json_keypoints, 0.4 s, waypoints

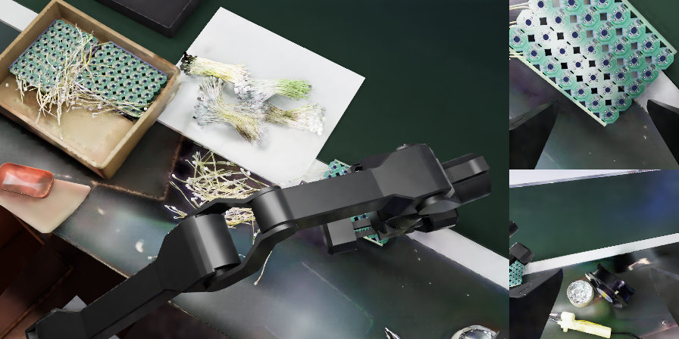R 354 -232 284, 78 -1 -63, -1 -100 1, 86. L 440 39 32, 7 12 -99, 84 -54 0, 86. Camera 76 -55 975, 30 28 -91, 69 -73 0
{"right": {"points": [260.7, -230.4, 359.2, 354.4, -178.8, 283.3, 353.5, -284.7, 284.1]}, "left": {"points": [431.7, 25.1, 150.8, 485.0, 10.4, 31.9, 395.9, 67.8, 32.1]}}

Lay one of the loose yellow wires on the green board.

{"right": {"points": [260.6, -230.3, 359.3, 354.3, -178.7, 283.3, 353.4, -284.7, 284.2]}, "left": {"points": [429.5, 21.8, 186.9, 455.6, 24.6, 68.0, 420.8, 46.9, 68.1]}}
